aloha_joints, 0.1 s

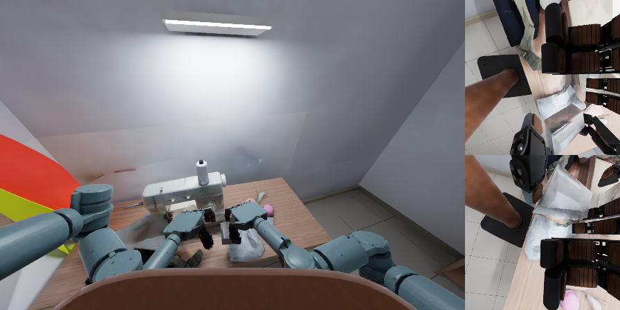R joints 144 -90 -11 105 -13 -80 -90, 323 -10 159, -38 5 -92, -92 -4 38, 77, tips -68 -62 115, -101 -165 116, -65 -153 116, -14 -82 61, 5 -92 52. L joints -150 -89 7 123 12 -113 78, 306 102 170, -31 -32 -89, 90 19 -38, 99, tips -76 61 116, -98 173 112, -74 185 109, -12 81 59, 8 92 53. Torso joints 136. Base. Camera 54 0 711, 84 0 -55, 0 -100 -1
[-2.612, -1.562, 0.128, 2.146, 0.211, -1.977, 1.358, 0.67, -0.076, 0.061, 0.116, -0.098, 0.173, 0.112, -0.074, 0.185, 0.109, -0.012, 0.081, 0.059, 0.008, 0.092, 0.053, 2.519, -1.571, -0.190, 1.826, -0.228, -1.400, -1.567, 0.53, -0.068, -0.062, 0.115, -0.101, -0.165, 0.116, -0.065, -0.153, 0.116, -0.014, -0.082, 0.061, 0.005, -0.092, 0.052, 0.136, 0.000, 0.000, 0.000]

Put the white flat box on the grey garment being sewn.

[-2.623, -1.568, 0.121, 2.145, 0.197, -1.974, 1.339, 0.69, -0.075, 0.062, 0.115, -0.098, 0.172, 0.112, -0.073, 0.184, 0.109, -0.012, 0.082, 0.059, 0.008, 0.092, 0.054, 2.519, -1.571, -0.190, 1.826, -0.228, -1.400, -1.567, 0.50, -0.068, -0.061, 0.115, -0.101, -0.165, 0.116, -0.065, -0.153, 0.116, -0.014, -0.082, 0.062, 0.005, -0.092, 0.053, 0.136, 0.000, 0.000, 0.000]
